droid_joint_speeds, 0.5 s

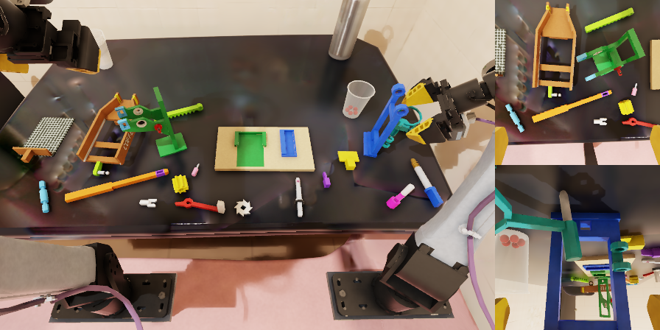R joints -35 126 103 -85 -39 60, 356 -373 104, 16 65 -74, -98 22 -2, 93. L joints 13 77 97 -84 6 12, 268 292 307, 44 -1 -90, -2 -100 0, 93. Camera -81 11 547, 57 -1 -82, -1 -100 0

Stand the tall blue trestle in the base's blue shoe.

[0.00, -0.01, -0.02, 0.01, 0.00, 0.00, 0.00, 0.00, 0.00, 0.00, 0.00, 0.00, 0.00, 0.00]
